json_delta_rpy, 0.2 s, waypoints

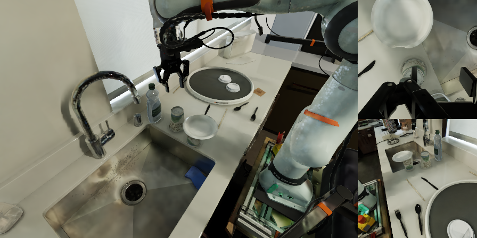R 487 97 450, -22 11 -97, 43 90 1, 60. Camera 138 558 824, 42 -59 -68, -81 -58 0

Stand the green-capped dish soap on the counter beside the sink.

{"arm": {"position": {"x": 57.6, "y": -11.0, "z": 0.9}, "rotation": {"roll": 0.2, "pitch": 1.1, "yaw": -11.1}, "grip": 0.68}}
